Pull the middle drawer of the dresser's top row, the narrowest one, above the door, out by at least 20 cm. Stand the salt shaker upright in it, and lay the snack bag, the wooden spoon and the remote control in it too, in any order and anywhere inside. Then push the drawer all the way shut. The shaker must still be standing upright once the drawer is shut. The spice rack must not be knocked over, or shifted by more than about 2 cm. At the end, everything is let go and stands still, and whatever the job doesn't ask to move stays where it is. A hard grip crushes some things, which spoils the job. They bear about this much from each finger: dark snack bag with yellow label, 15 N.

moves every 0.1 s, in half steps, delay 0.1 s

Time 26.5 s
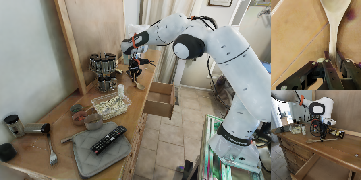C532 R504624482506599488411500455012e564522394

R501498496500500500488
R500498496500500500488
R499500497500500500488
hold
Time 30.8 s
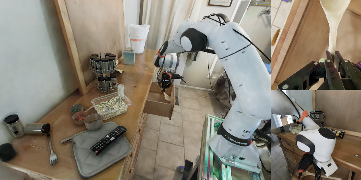C532 R569656492495598483402492483012e577520407

R493600536
R493602536
R494598534
R494592534
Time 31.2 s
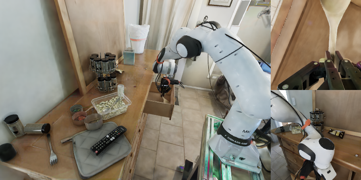C532 R569667492495598483402492483012e575527410

R494568534
R492560533
R490552533
R490550533
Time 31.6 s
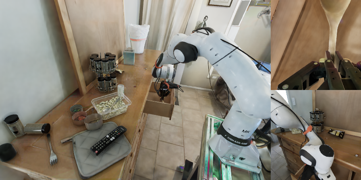C532 R569676493496598483402493482012e574534413

R491548531
R493544529
R493540529
R494540528
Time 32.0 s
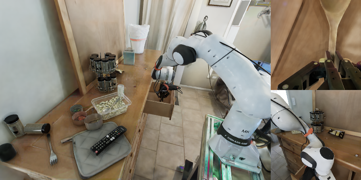C532 R569680493496599483402493482012e573537414

R492538527
R492540527
R493534525
R493530525
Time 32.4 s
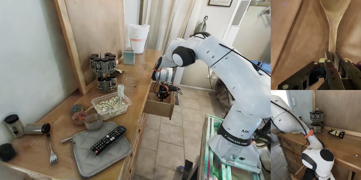C532 R569682493496599483402493482012e573539415

R493524525
R493520525
R493520525
R493520525
